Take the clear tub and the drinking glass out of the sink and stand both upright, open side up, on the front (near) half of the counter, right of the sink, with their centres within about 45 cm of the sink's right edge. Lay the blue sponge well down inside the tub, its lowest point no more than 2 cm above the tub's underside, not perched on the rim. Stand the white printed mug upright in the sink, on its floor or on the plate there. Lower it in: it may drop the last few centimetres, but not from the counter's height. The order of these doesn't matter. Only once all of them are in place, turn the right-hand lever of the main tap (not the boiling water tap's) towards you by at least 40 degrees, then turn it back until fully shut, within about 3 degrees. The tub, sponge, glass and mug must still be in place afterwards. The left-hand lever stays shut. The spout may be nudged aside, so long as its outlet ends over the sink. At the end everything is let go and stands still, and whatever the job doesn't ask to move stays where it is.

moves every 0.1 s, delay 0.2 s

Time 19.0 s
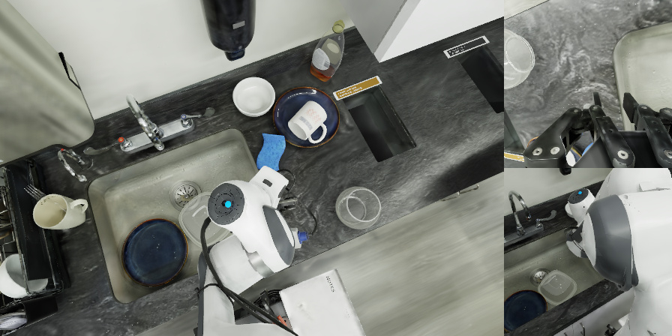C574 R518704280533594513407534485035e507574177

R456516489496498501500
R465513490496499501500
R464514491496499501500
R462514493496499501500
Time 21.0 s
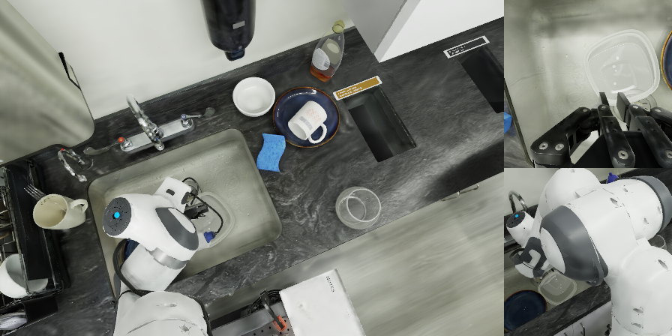C574 R461718277525596514409528469019e492580190

R457511494495498500491
R466509494495499499500
R469517494495499499493
R474522494496499499493
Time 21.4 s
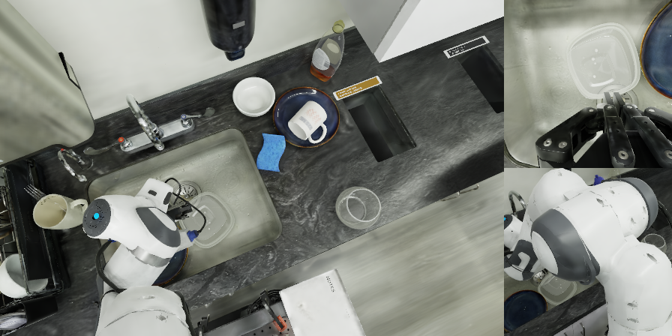C574 R450720276524596514410527465007e488583193

R476525494496499499494
R477525494496499499500
R482519496497500499500
R488518497
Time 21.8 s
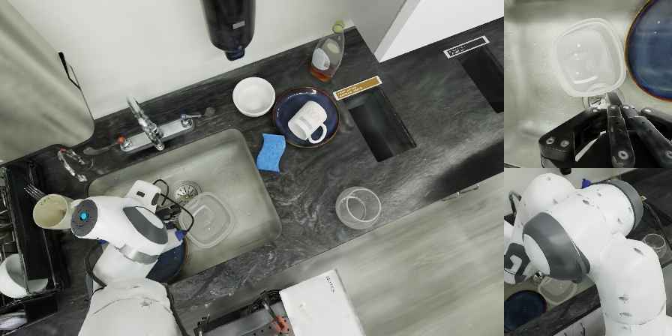C574 R443725275523596512411526463000e484586196

R494517497
R497516497
R498516497
R498515498
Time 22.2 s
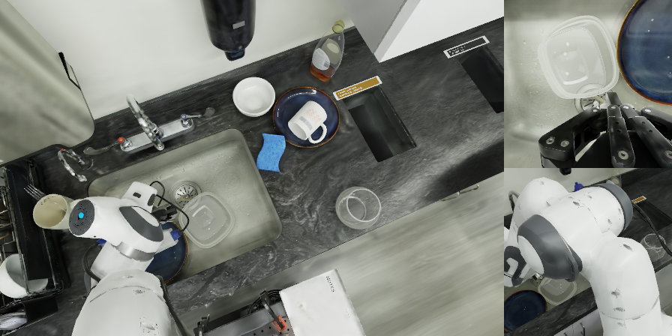C574 R439729275524597511411526462000e482589199

R498515499
R498514499
R499513500
R499510500
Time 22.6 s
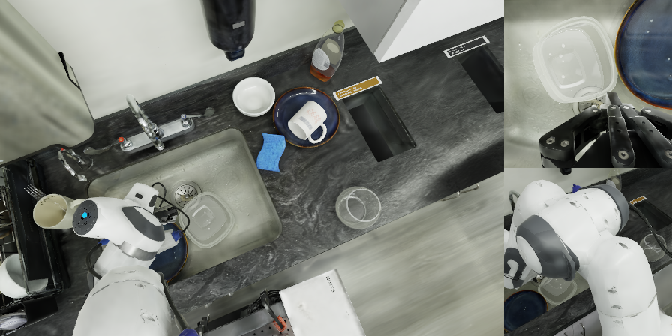C574 R439733275523597510411525462000e481590201

R500507500
R499505500
R500504499
R500504499
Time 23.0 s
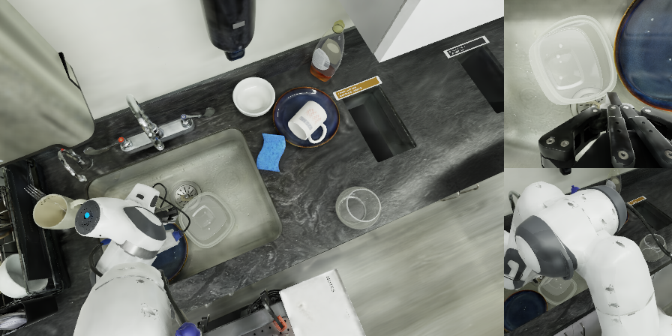C574 R439734275523597510411525463000e480592202

R500504499
R499504499
R499503499
hold
hold
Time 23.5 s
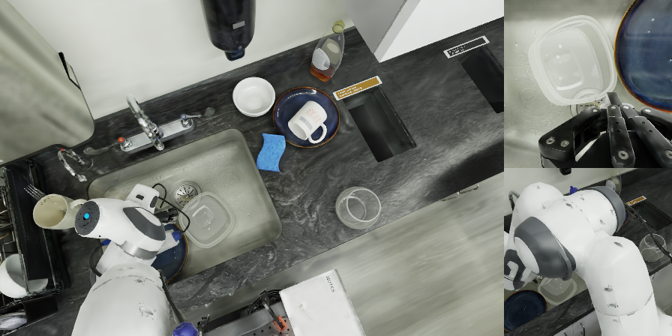C574 R439735274524597510411526462000e480592202

hold
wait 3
R502513500
R503526501
R504537500
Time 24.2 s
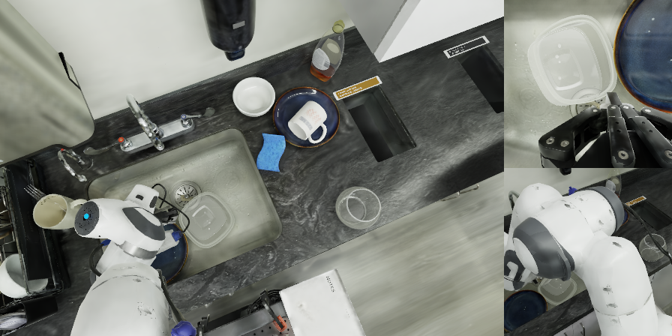C574 R439736275524597510411526462000e479593203

R504544500
R509537505500500498500
R514528510501500497500
R521517515502500495500
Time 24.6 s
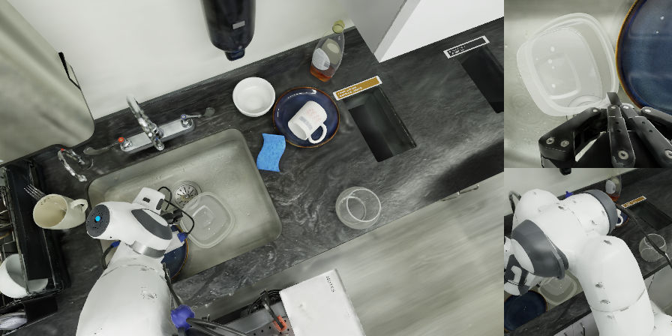C574 R441745274524596510411526462000e477597206

R526508518503500494500
R530507519504500492518
R532508519504500491518
R533511519504500489535
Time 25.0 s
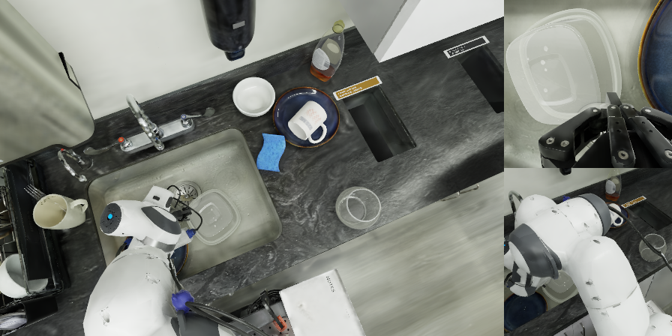C574 R448751278529595512413532462001e475601209

R532512518504501489526
R524510513503501491518
R520508510502501492516
R518506509501501493508
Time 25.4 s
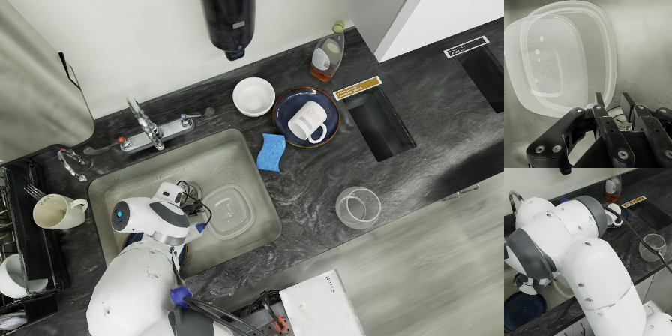C574 R457754284537591517416541464033e473604211

R514503506501501495507
R515502506500501496500
R515501504500501497500
R513500503
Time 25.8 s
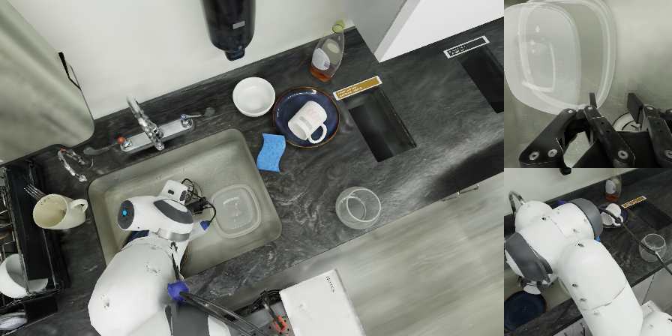C574 R462756287541589519418545465045e471607212

R510500505
R507501506
R505501508
R504502508
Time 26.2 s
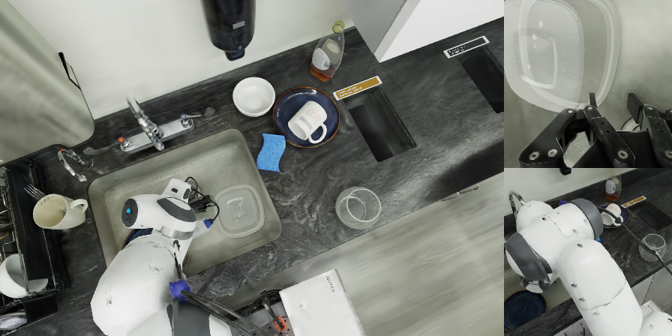C574 R465756289542588519418547466045e471607212

R505502508
R505502506
R505502503497500499500
R505501500497500498500
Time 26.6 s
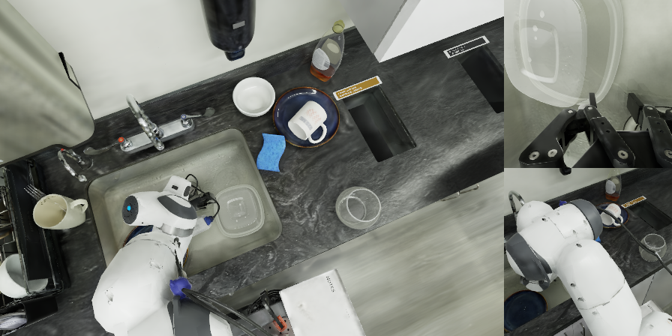C574 R465756292542588520418547467045e471608213

R504501499497499498500
R504501498497499498500
R504500497497499498500
R504500497497500499500
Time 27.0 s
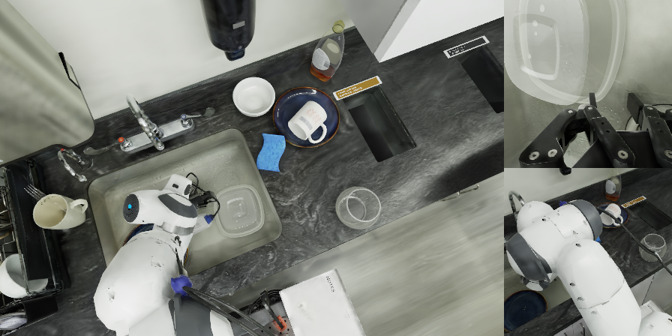C574 R465756293543588520418547467045e471609214

R502500498
R501500498
R499500498
R499500498
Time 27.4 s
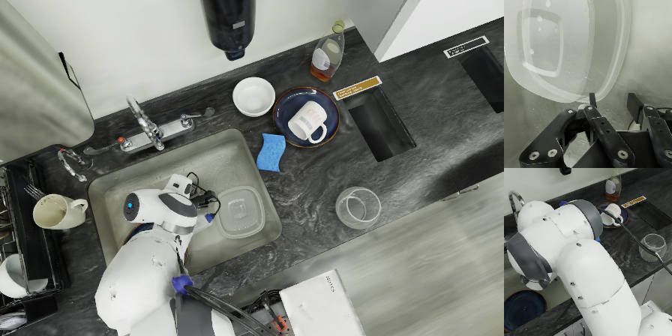C574 R466756293544588519419548465045e471609214

R498500498
hold
hold
hold
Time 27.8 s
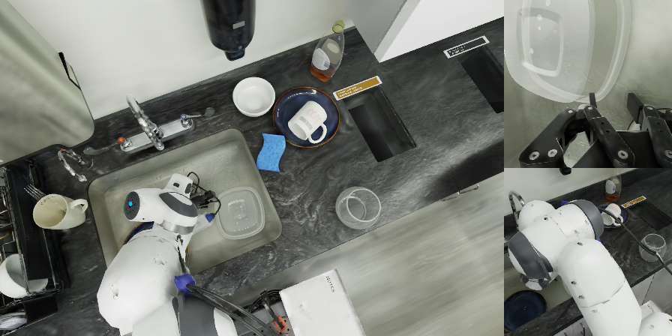C574 R466757292543588518419547465045e472609214

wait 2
R490499494
R481498487
R480497476
R484496468
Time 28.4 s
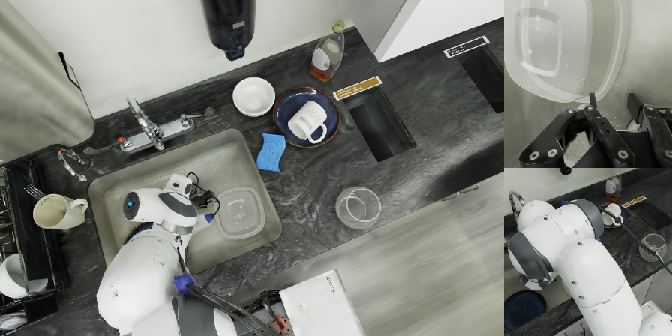C574 R465757292543588518419547465045e472609214

R497495460
R509494455
R520493459
R525492466503501500500
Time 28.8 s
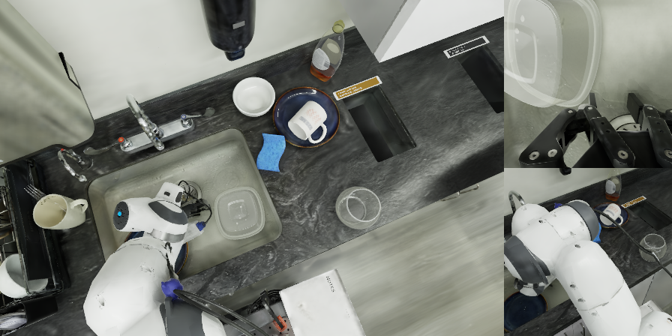C574 R460758284543589517419546463045e469608212

R527492480503500502500
R527494492503500502500
R524494498503500503500
R520495499503500503500
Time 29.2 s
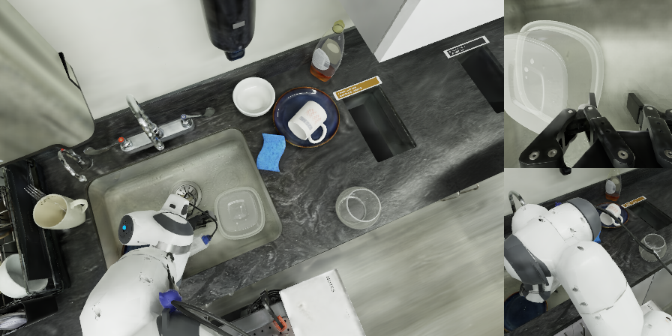C574 R466758276545588515420548464045e470604209

R517495499503499503500
R515495499503499503500
R512490499504499500500
R510485500505500497500
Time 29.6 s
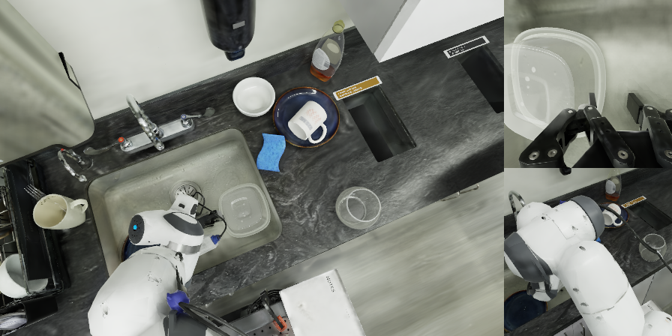C574 R472758276545588516420548465045e471603209

R511478501506500493500
R512473501507500490500
R516467503508500486500
R518464504509500485500
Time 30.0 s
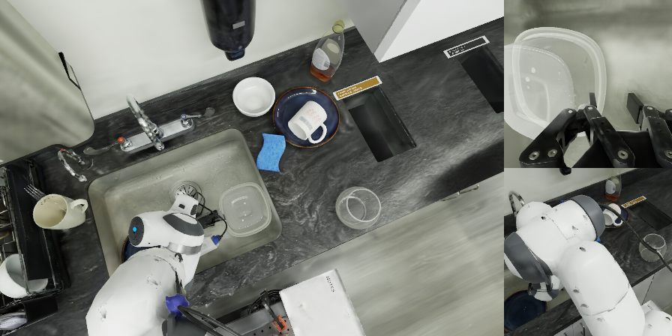C574 R473756277547586518421550465045e471602208

R522461507510500482500
R525460510511500481500
R529461513512500479500
R531463515513500478500
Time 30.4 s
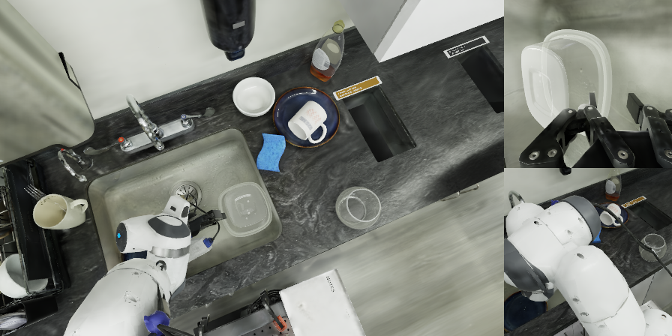C574 R475747277559577523430564467045e468600203

R535468517513500478500
R537473519513500478500
R538479521512499480500
R538485523511499482500
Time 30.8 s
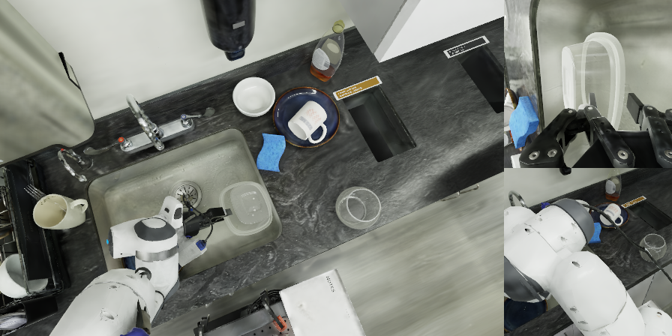C574 R483736280575560529446580474045e464599199

R539490523510499485500
R539494522509499487500
R541499522507499491500
R540503521506498494500
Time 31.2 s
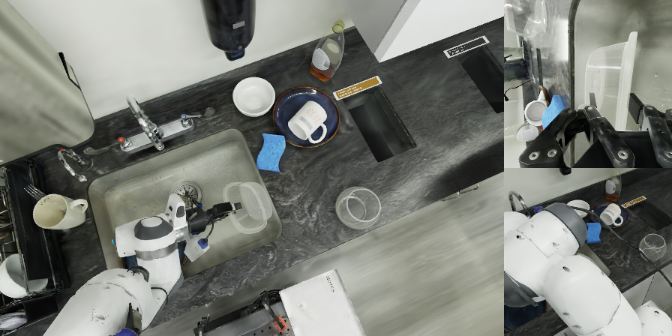C574 R492729284584544533461590481045e461602199

R529503516504498497483
R518502512503498500483
R508500509503497502468
R502501506502497503477
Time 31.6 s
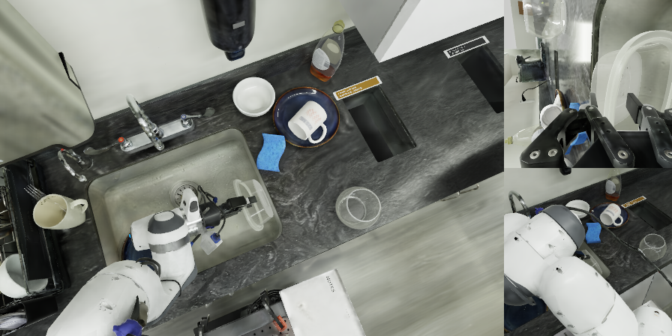C574 R503726289588534533469594484038e460604201

R499503503501497504475
R496506501501497505484
R496507500500497504490
R497506500500497504490
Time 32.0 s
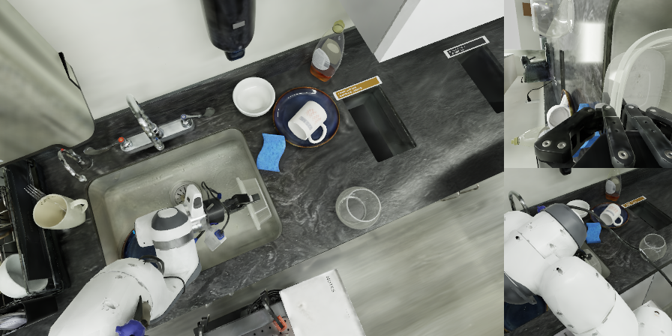C574 R506723291588532534471595486010e461604201

R494497499499497507490
R491487497498497511490
R488477496496497514490
R488469494495498516490
R493475493496498513490
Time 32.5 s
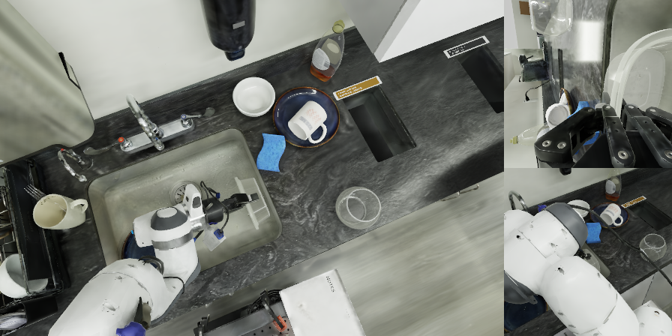C574 R505723291588534534469594486010e461603201

R497485492497498511490
R499496491498498508490
R500503493499498506490
R499505495499498505490
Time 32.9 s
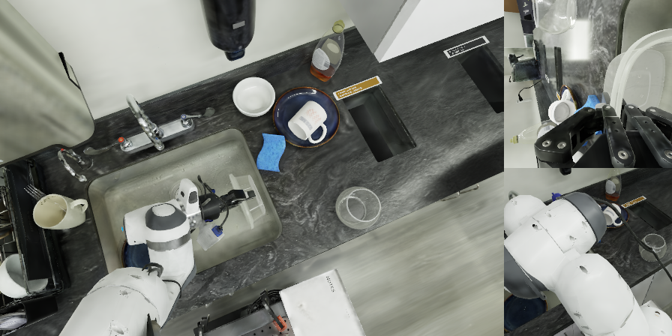C574 R502714291584542534461591483010e469594196

R499505497499498504490
R500502498500499503490
hold
R500497500
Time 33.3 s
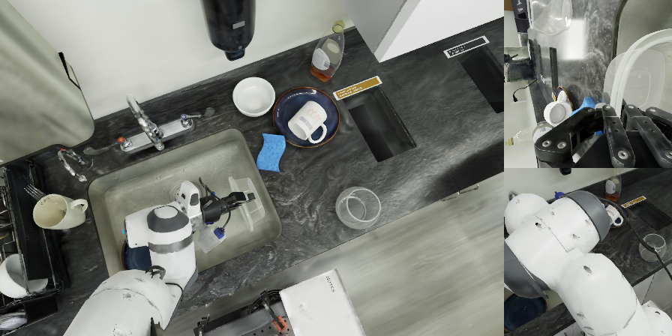C574 R502716289583546533459589481010e470593196

R500498501
hold
hold
hold
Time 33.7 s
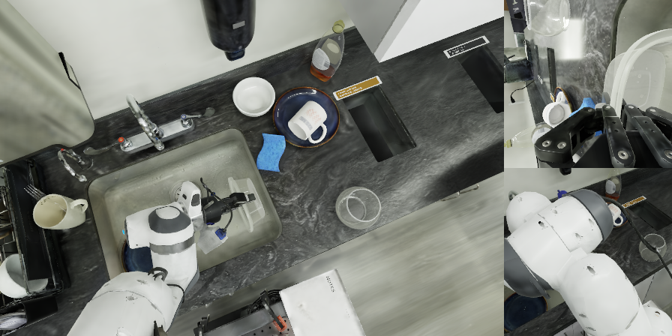C574 R502715289582547533457588481010e471592195

hold
R503497500501500504490
R507493499501501509490
R513487497502503516490
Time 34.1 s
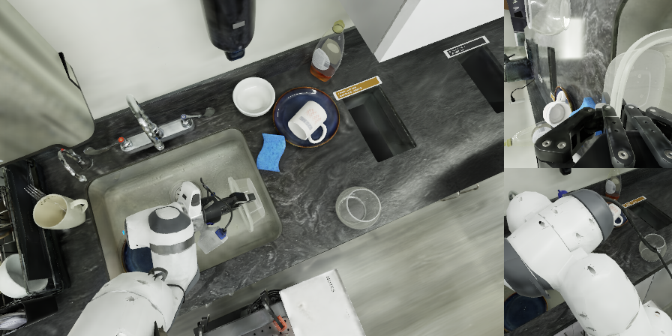C574 R502715289581547534457588481010e472591195

R518481494502504522490
R521477492502505526490
R521474490501505528490
R520474488501504528490
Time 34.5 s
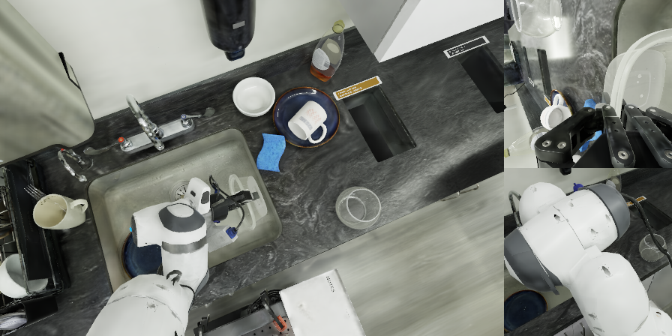C574 R505713290575558533444581484010e479586192

R518474487501504528490
R520475487501505528490
R521476487500505528490
R527476490500507527490
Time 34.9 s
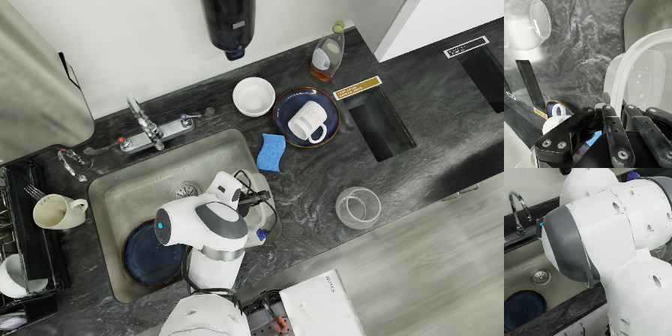C574 R513706289557575532423563489010e496578185

R532476492501508526490
R537477494501509524490
R539478496501510522490
R531483497501508517490
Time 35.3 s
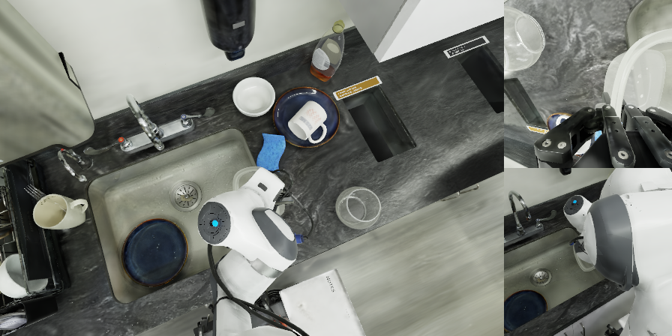C574 R522699287537588529408540496010e509574175

R531485500501508515490
R533486501501509515490
R535487503501510514490
R540485505501510513490
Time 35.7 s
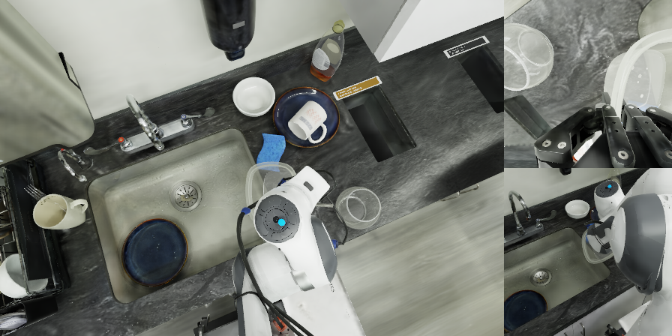C574 R534694286523593528403522507010e516573169

R543483508501511512490
R545482510501511512490
R533485509500508508490
R534487509498508507490
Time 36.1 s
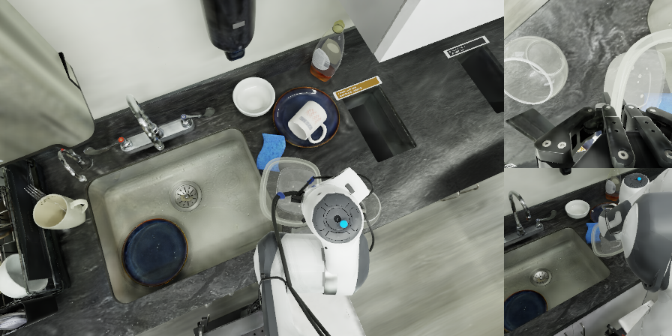C574 R546691286512595528402507518010e519573168

R535488510497509507490
R542487511497510508490
R534489512497507505490
R535488513497508504490
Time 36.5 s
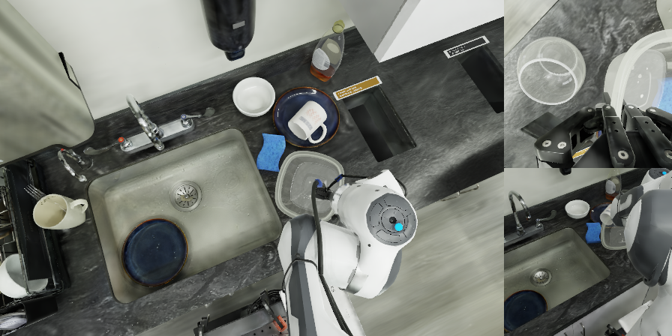C574 R557688286505596528404497529010e520573169

R537489514497509505490
R543488514497510506490
R536490513497507504490
R537491514497508504490
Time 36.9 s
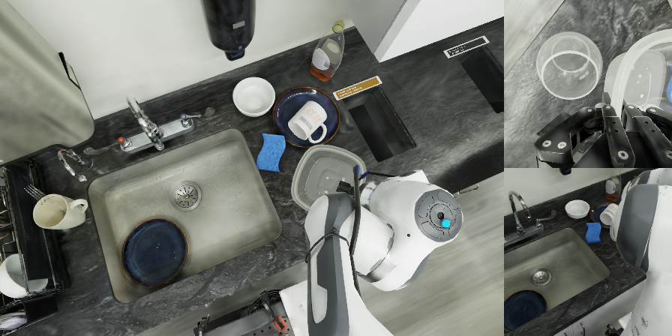C574 R568685287501596528408490538010e517574174

R538492515497509506490
R542491515497510507490
R533493515497507505490
R533496517498508506490
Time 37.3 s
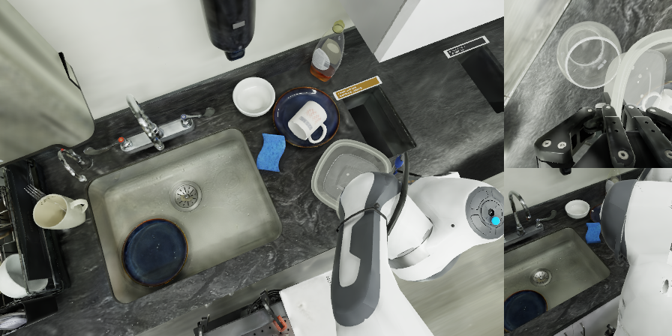C574 R580683287498596527414484548010e514576182

R533499518498509508490
R539500518499510509490
R530501517498507507490
R530506517499508507490
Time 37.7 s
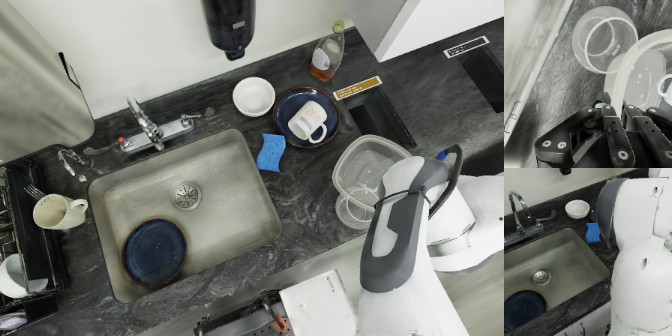C574 R592681287495596527422479559010e515579190

R531509519499509508490
R533511518499511510490
R535519515499513510490
R534527514500514511490
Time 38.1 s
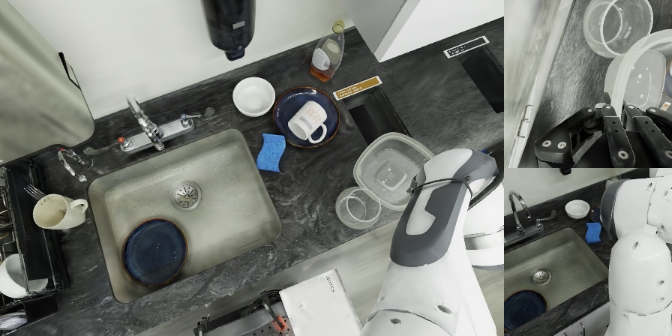C574 R604682287492596528430474567010e518584198

R529532514500514511490
R522539512500513510490
R516544510500512510490
R511548509501512510490
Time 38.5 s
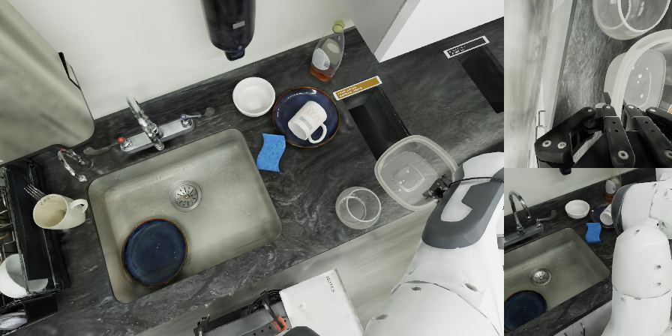C574 R616688286488594531443468576010e525591205

R505537511501509508490
R505538512501508507490
R504536513502507506490
R505537514502507506490
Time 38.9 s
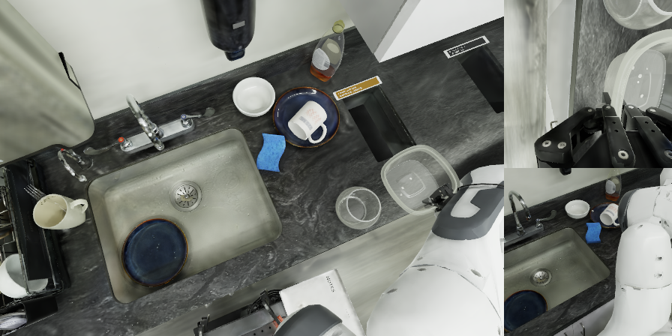C574 R621699283485593532455465582010e530596210

R505536513502507505490
R505529514501505503490
R502525515501503502490
R500522517
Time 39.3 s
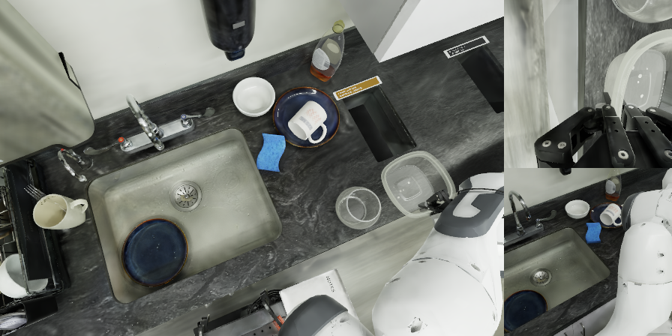C574 R622708281484593534462462584010e533600212

R499520518
R499520517
R499519517
R499519516
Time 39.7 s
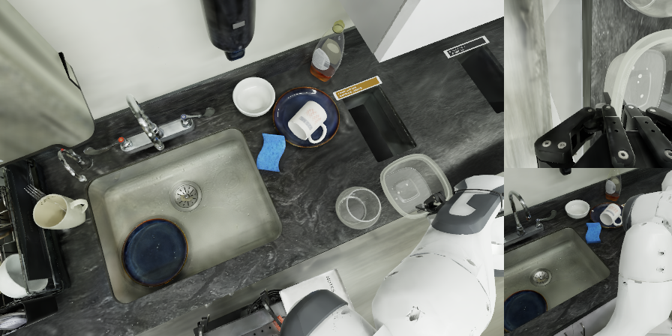C574 R623713281484593534464463585010e534602214

R499519516
R499517516
R499515516
R499512516
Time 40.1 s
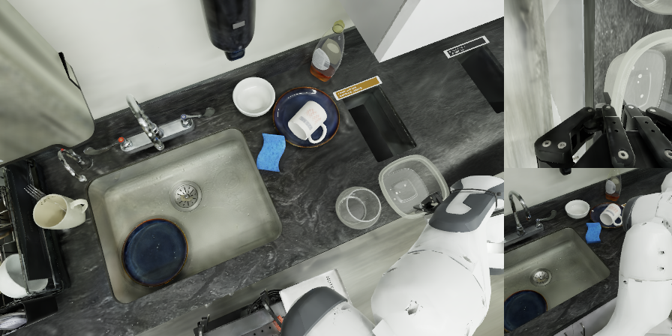C574 R623716281484593534465463586010e535604215

R499510516503499501490
R499509516503499501490
R498509515503499501490
R499509512
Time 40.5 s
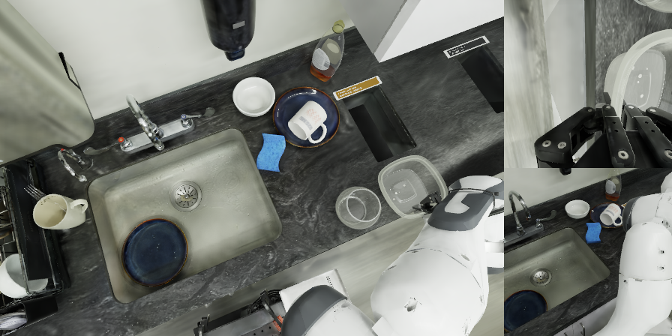C574 R623717282484593534465463586010e535604215

R500507508
R501504504
hold
R500498500
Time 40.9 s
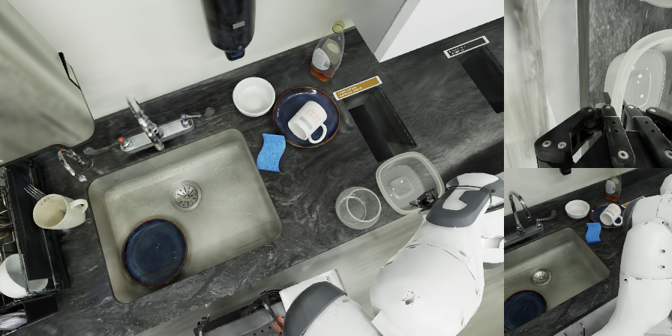C574 R622719285483592536465461585010e536606216

R499497499
R498497499
R498498499
R498498499
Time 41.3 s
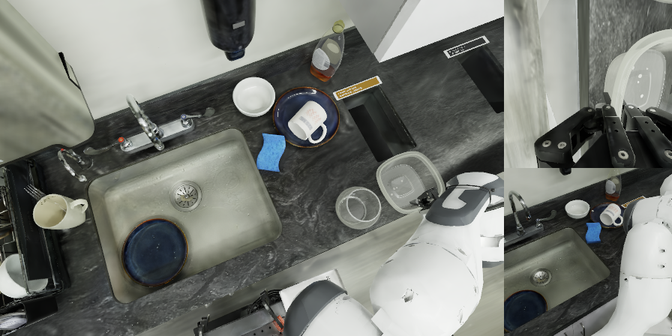C574 R623719286483592536465461585010e537607217

R498498499
R498498499
R498498499
R498498499
R498498499500500501521
R498498498500500501521
R498498498500500501521
R498498497499500501512
R500487492
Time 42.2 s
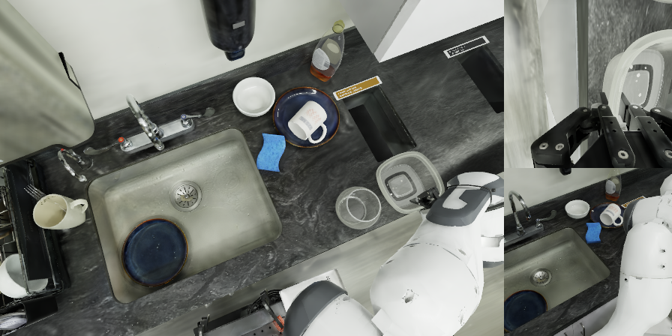C574 R623719286483592536465460585023e537607217

R502475487
R503456480
R502442475499499501500
R485446483498498500500
